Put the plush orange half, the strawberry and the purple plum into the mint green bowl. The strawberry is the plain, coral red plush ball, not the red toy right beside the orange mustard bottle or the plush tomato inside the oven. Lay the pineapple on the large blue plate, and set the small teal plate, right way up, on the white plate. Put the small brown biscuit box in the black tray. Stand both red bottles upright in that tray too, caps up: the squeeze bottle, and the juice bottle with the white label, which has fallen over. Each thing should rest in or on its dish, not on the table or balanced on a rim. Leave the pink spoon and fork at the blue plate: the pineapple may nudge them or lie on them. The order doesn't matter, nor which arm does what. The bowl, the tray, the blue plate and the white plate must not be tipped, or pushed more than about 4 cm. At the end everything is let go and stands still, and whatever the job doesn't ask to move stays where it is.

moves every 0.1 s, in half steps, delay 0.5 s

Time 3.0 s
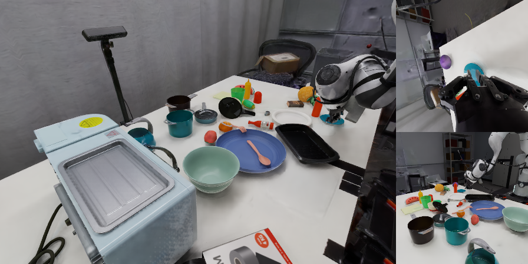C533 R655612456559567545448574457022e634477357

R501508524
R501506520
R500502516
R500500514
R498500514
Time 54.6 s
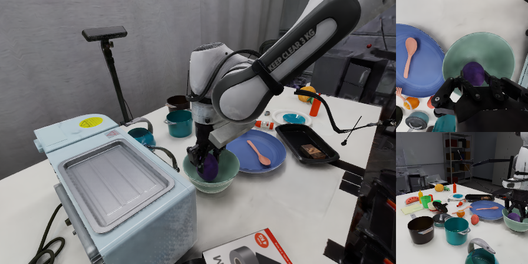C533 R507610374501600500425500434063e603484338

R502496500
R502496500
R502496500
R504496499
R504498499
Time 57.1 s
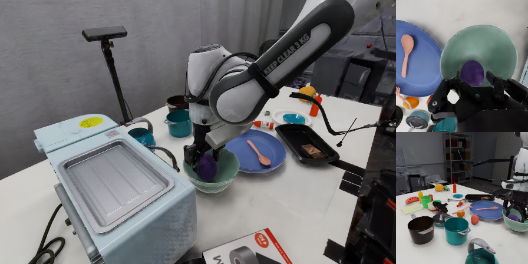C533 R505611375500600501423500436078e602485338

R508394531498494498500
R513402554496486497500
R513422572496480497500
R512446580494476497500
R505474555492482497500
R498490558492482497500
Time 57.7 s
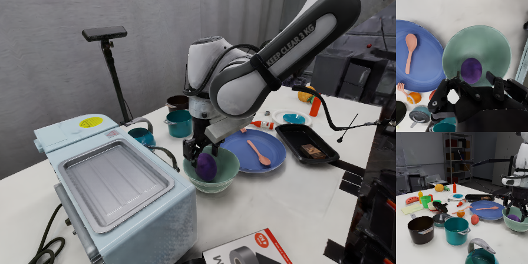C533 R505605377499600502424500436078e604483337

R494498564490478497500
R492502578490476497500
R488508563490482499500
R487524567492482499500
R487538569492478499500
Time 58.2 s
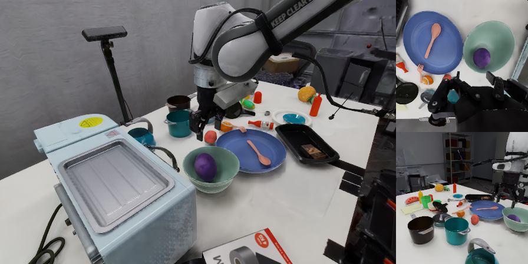C533 R509591390499600504430502429078e609480339

R488546577492476499500
R488538561492482499500
R489544565492482499500
R490544563492480497500
R490544561492480497500
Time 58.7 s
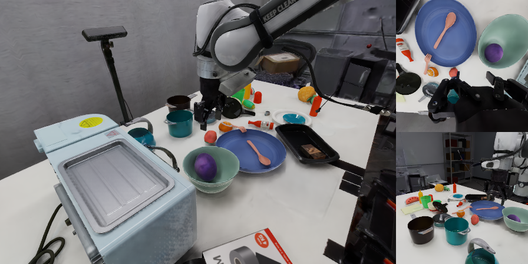C533 R511590403499600504438503421078e609483344

R490544559494482499500
R488536547494486499500
R489534537494490499500
R488530531494492499500
R490530527494492499500
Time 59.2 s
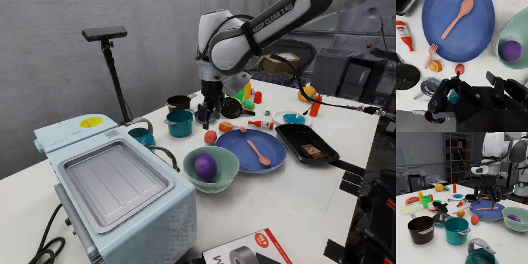C533 R512596414499600503448502415078e606489350

R491528525496494497500
R493528523496494497500
R493526523496494497500
R493526523494494499500
R493524521494494499500
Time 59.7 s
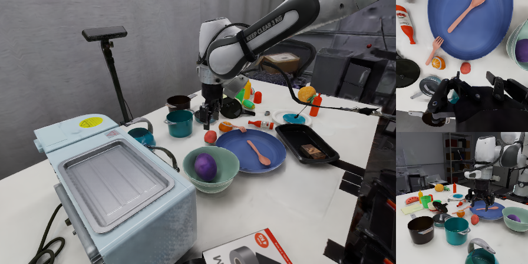C533 R512601421499600502453501412078e605494354

R493522519494496499500
R492518513496496499500
R493514509
R491512507
R491510507
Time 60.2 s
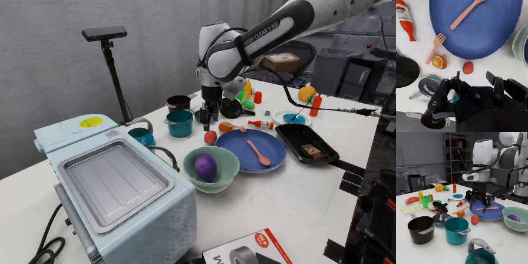C533 R512604424499600502454502411078e604497356

R491510507
R493510507
R491506505
R494502503
R496498501
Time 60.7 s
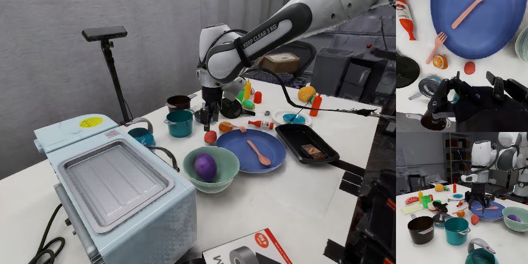C533 R512605425499600502455502411078e603498356

R496496497
R499496496
R501498496
R503500496
R503500496
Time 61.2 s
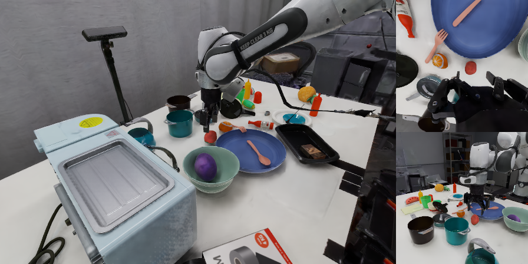C533 R512607426500600501456501410078e603501357

R503500496
R503500496
R503500496
R503500496
R503500496
R503500496
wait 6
R504518501
R506542501
R506558503
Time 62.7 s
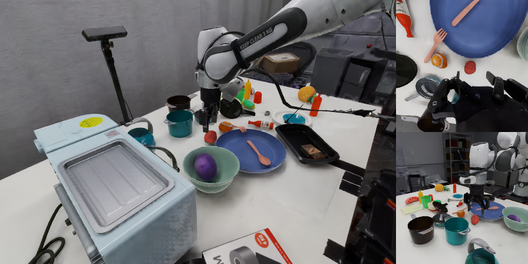C533 R511607426500600500456500410078e602502358

R499566506
R492564511
R490560513
R488542515504500503489
R488528517504500503489
R487514519504500503485
R487506520506500503494
R485504520506500503488
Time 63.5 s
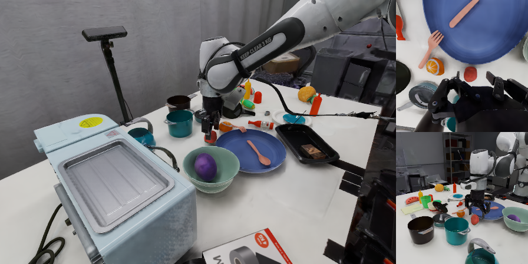C533 R514615424501600498456499410078e602503359

R485502518506500503494
R485502518506500503460
R485504518506500503460
R485504518506500503460
R485502518506500503460
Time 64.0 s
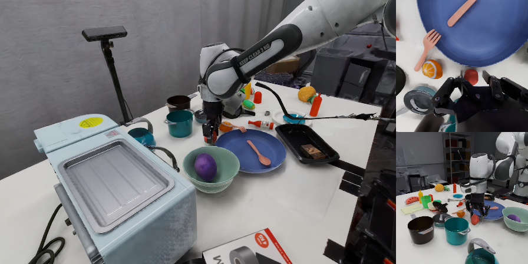C533 R514618424501600498456498410060e602505359

R488490517504500503464
R490476513504500501468
R493454507502500500468
R498436502502500498468
R503444496
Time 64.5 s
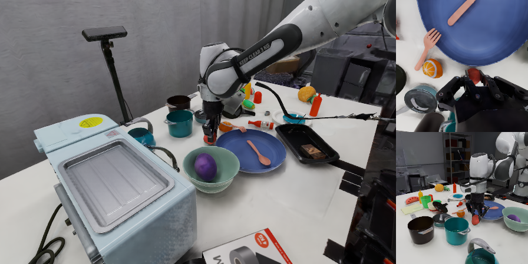C533 R513618424501600498456499410034e602505359

R509458491
R512476487497498494490
R512490485497498494490
R512496485497500496490
R510496489
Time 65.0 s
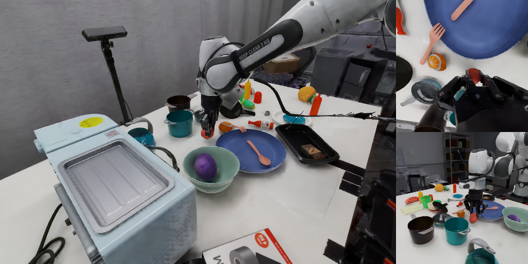C533 R511612428498600501455500411032e602504359

R507494493
R507494495
R504496497
R504498497
R504500499
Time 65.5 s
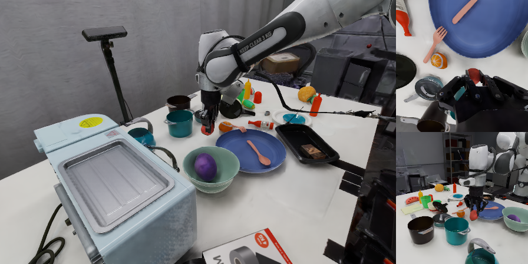C533 R511609427499600501456500410032e602502358

R502502498
hold
hold
hold
hold
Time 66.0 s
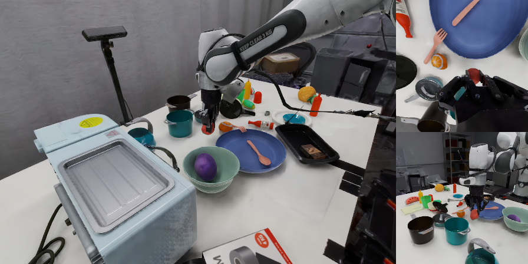C533 R512608426500600500455500411032e602502358

hold
R499478476
R501454450
R504442426
R506438412
R510442407
R510458427
R512466427
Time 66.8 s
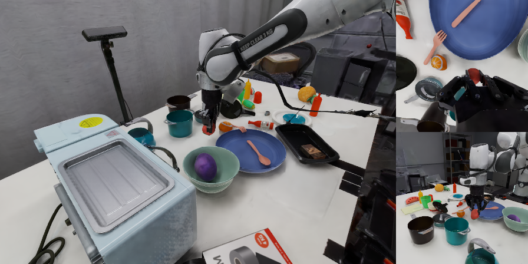C533 R512607425500600500456500410032e603500357

R510468425
R509466416
R505472430
R506474426
R509476420
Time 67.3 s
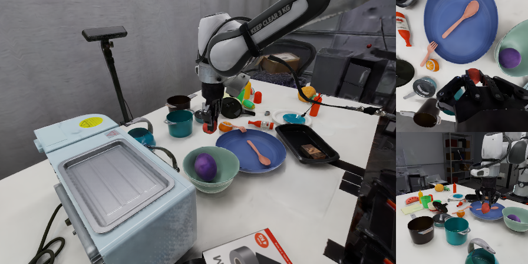C533 R513597411501600499457500410032e606488349

R510478411
R508482426
R506498426
R504514424
R503528416
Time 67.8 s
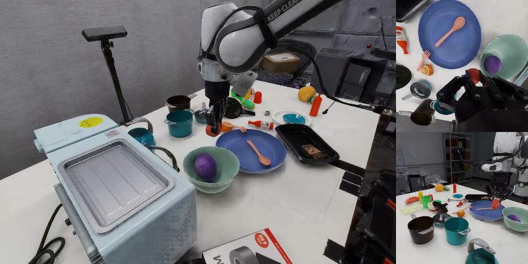C533 R515591397501600499457500410032e611480342

R499524431
R495534435
R490542440
R486548442
R484542452
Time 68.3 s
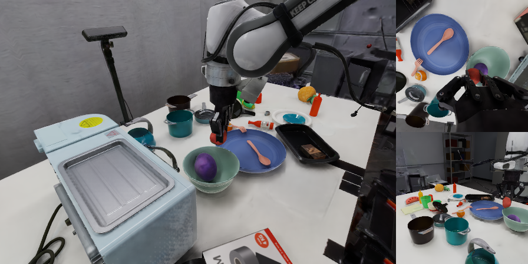C533 R518591383501600499456500410032e615474336

R480542465
R478540481
R477540491
R476540497
R474532501
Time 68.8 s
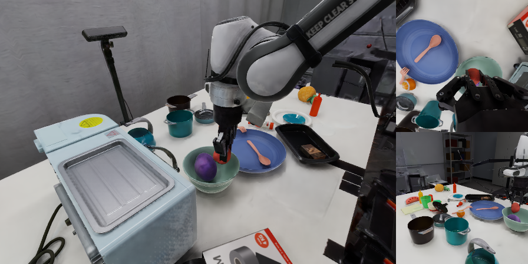C533 R520599370501600499456499410032e615473333

R474528501
R471526502
R473526503
R473528503
R473526505
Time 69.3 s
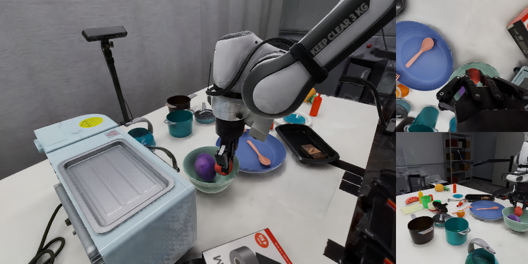C533 R521604366501600498455499411032e614474332

R473522505
R473518505
R473514505
R473512505
R473510505506498503528
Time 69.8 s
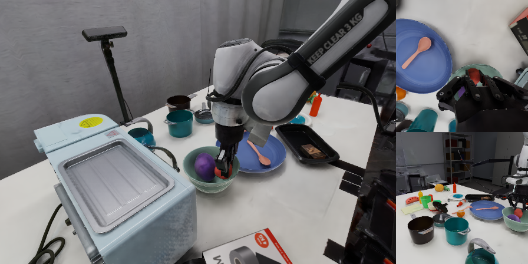C533 R521608366501600498455499411032e612475333

R473510505506498503528
R475510503504500503528
R479508503502500500520
R485504504500500500512
R492500503
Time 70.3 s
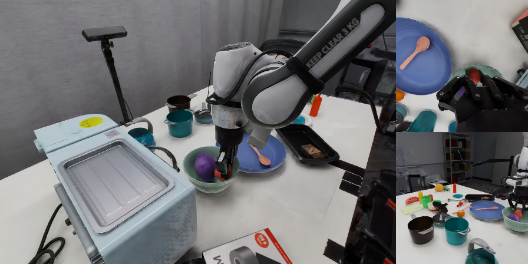C533 R521609366501600498455499411032e611476334

hold
hold
R504496499
R506498499
R506498499
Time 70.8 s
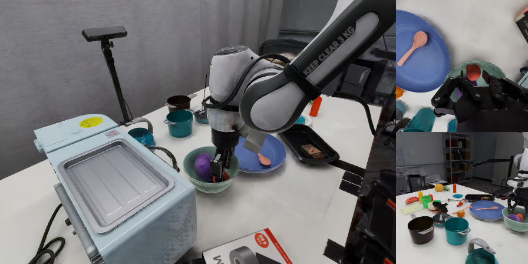C533 R517611366500600501456500410060e610477334

R506498499
R506498499
R506498499
R506498501
R504498501
R504498501
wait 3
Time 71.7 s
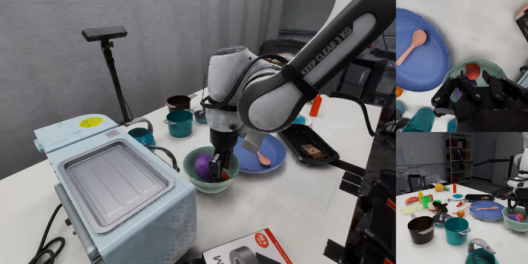C533 R517611366500600500456500410060e609478335

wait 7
R502472500
R502448498
R508412513
R514388528498500498500
R524400550497500496500
R530424563495500491500
R533450571493500489500
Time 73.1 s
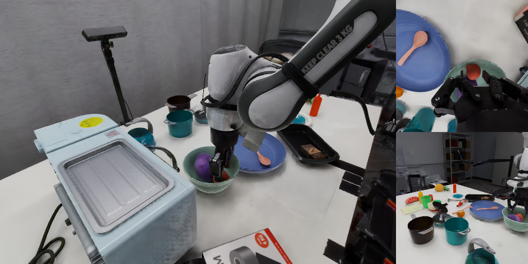C533 R517609366500600500456500410060e610477334

R521478553493500493500
R519492557493500491500
R520498563493500489500
R522498574494500487500
R510504564495498489500
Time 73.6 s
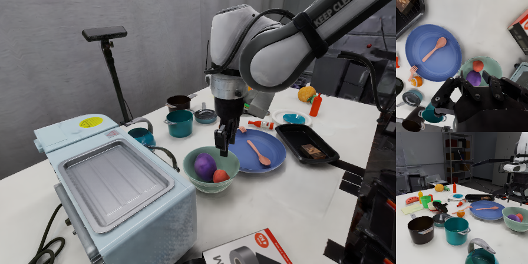C533 R522592375505600502456504410060e617471332

R511508570495498489500
R514514577496498487500
R519514587496498485500
R510516574498498488500
R512522576498498488500
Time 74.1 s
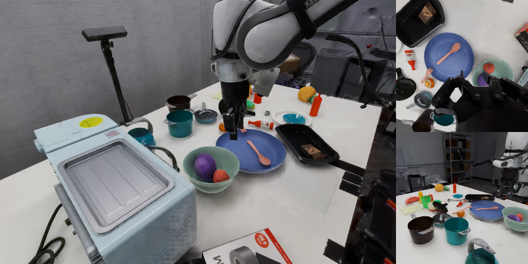C533 R530587386513599499456505410060e619472335

R516526579498498486500
R521528587498496484500
R510528574498498488500
R512536574498498488500
R516542577498498486500
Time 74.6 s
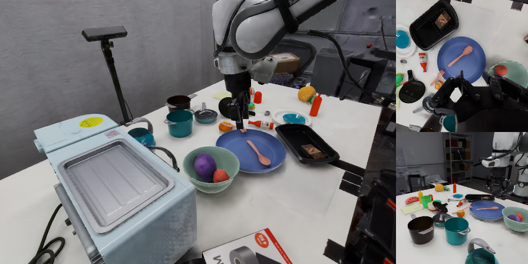C533 R537585399521598497456507410060e617475340

R523548584498496484500
R513542570498496488500
R515546573498496488500
R518548577498498486500
R525550584498498484500
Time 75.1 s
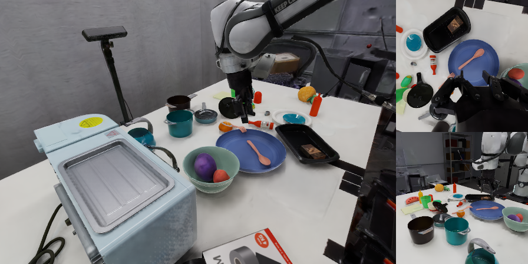C533 R544587411530595496457510410060e614480345

R515546571498498488500
R515548573498496488500
R518550577498496486500
R523552584498496484500
R513548570500496488500
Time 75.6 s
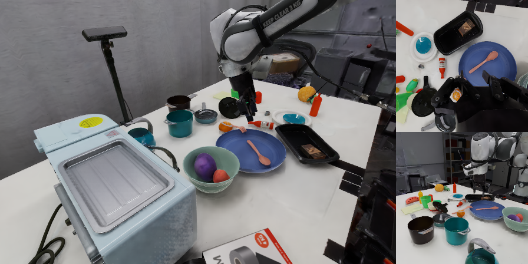C533 R551592423538592495459512410060e610487352

R515552573499496490500
R517550573499496490500
R517548573499496490500
R515548569499496490500
R505542553501496492500
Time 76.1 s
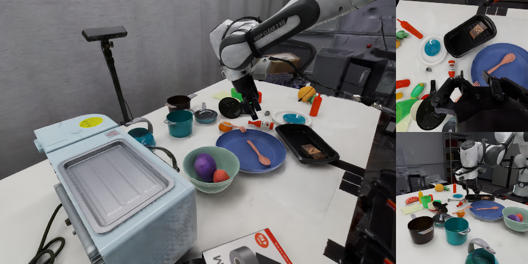C533 R559597434547588493460514410060e607497358

R500542542501496494500
R497538536
R496536534
R498532532
R498532528
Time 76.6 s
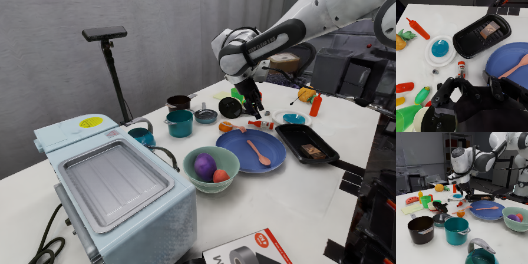C533 R566602445552585492461516409060e605508364

R499532526
R499532524
R499532524
R497528522
R494526517
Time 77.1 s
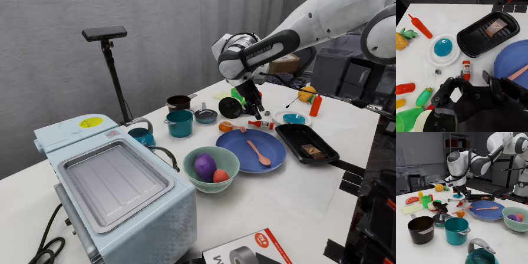C533 R567605450554584492461516409060e604514367

R490524513
R490522511
R490520511
R491518509
R493514507
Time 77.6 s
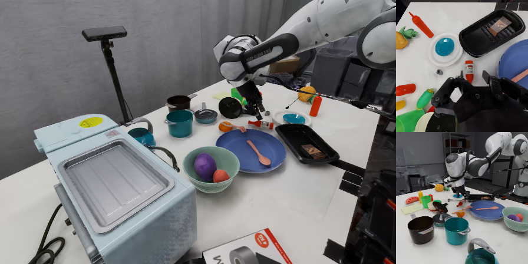C533 R569607452554584492461516409060e604517368

R494508503
R496502501
R498496500
R500494500
R502496498
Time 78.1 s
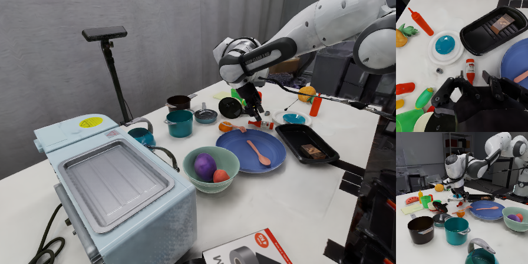C533 R569609453554584492462516409060e604519369

R504498497
R503498496
R503498494
R503500494
R503500496
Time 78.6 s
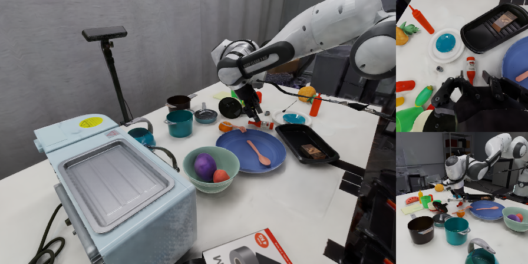C533 R567610454554584494463517409060e603521369

R503500496
R503500496
R503500496
R503500496
hold
hold
R500496498
R498496498
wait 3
R498504500
R496504501
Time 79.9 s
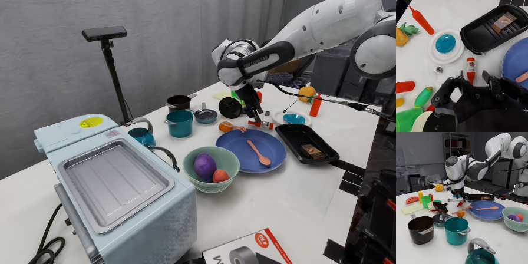C533 R568610454555583493463517409060e603521369

R496504501
R496502501
R496502501
R501522504
R505542505
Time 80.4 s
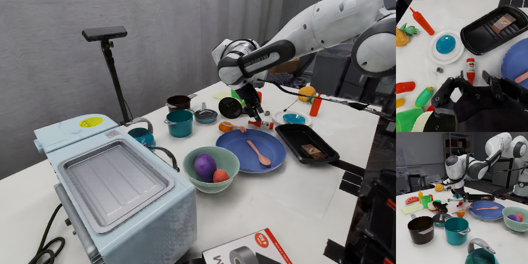C533 R568610453555583493463517409060e603520369

R514554504
R522560505
R522556503
R522548503
R514532504504500499493
R506518503504500499493
R501506504504502499486
R499500506504502499492
R497498506504502499486
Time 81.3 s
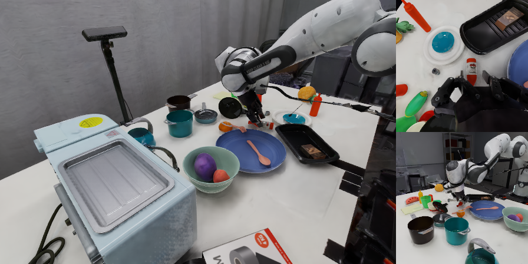C533 R572617453554584493463516408060e604520369

R497496506504502499493
R497496506504500499460
R497496506504500499461
R497496506504500499464
R497496506504500499470
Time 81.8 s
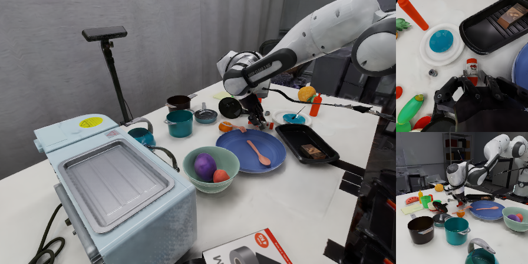C533 R573620453554584492463515408045e604520370

R497480506504500499471
R497466506504500499471
R497442504
R500426502
R504438497
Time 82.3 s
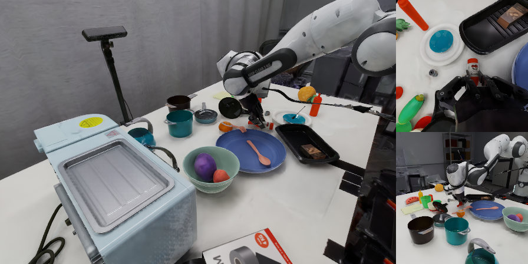C533 R573620453554584492463515408029e604520369

R509458491499500494490
R513480490497498494490
R514494488495498491490
R514498488495498491490
R513498490497498494490
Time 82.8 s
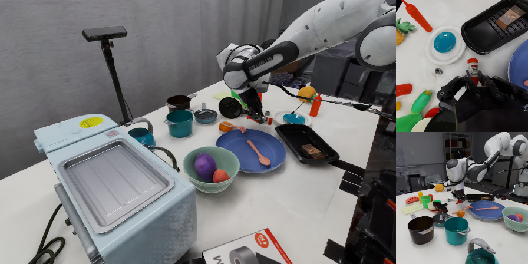C533 R571613455552585494462517409030e605517369

R509498495499498494490
R508496499
R506496503
R503496504
R501498504
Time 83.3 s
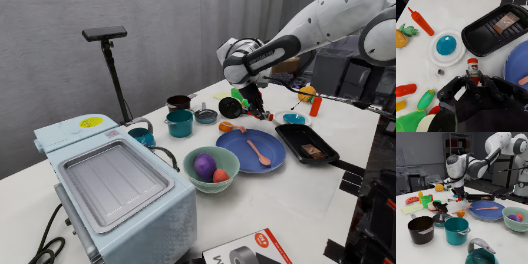C533 R571610454553585494462517409029e605515368

hold
hold
hold
hold
hold
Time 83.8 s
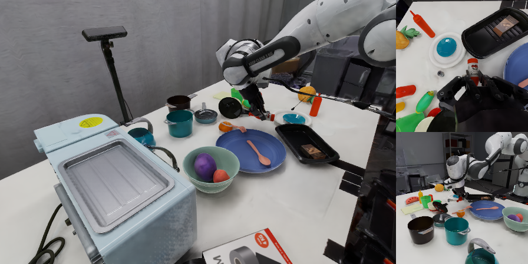C533 R572610453555583494463518409029e605515368

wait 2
R500478500497494508490
R501454496494490515490
R505444491490482529490
R510444483489478539490
R514452472484476546490
R517460460483476550490
R519468450483474550490
R517472446483474550490
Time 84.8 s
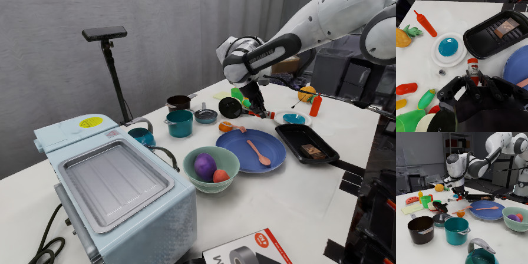C533 R572606454554584495466516407029e606512367

R518476442483474550490
R518478442485474550490
R520480442485474550490
R520480444487474551490
R519482446487474549490
